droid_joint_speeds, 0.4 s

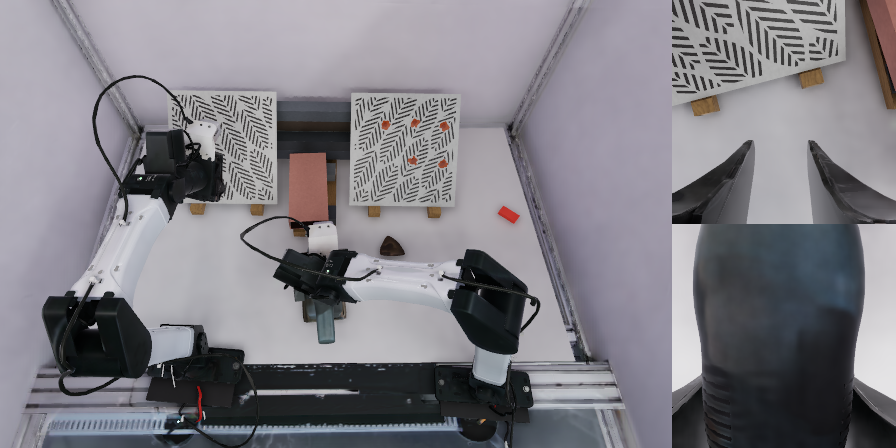R joints 72 105 74 -40 31 55, 181 48 79, 59 12 -80, 20 -98 0, 66. L joints 2 72 61 -32 11 10, 344 301 204, 74 -15 -66, -19 -98 0, 32. Camera -173 -6 928, 51 4 -86, 8 -100 0

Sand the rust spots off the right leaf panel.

[0.00, -0.05, 0.21, -0.27, 0.02, -0.02, 0.69, -0.11, 0.01, 0.02, -0.01, -0.06, -0.09, 0.60]
